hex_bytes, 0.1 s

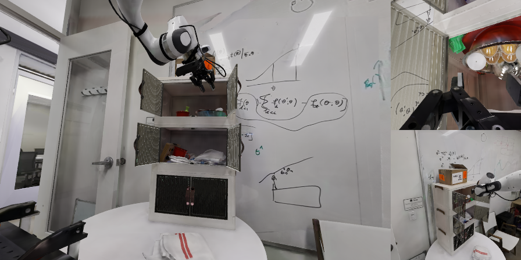R 60 -302 816, 48 65 59, -77 -1 64, 56. Camera 415, 0 -10 99, 100 -3 0

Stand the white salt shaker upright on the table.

8058037FD8008008005AB
